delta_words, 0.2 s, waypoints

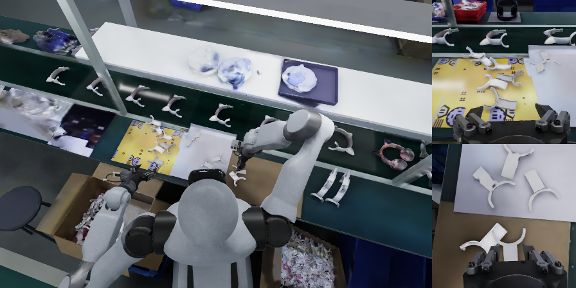R 127 1216 590, -17 98 3, 17 0 98, 40. L -355 1152 562, 20 58 79, 97 -2 -23, 90. Camera 1271, 0 85 52, 100 0 0

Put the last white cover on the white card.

R right 12 near 3 ccw 1 close 1
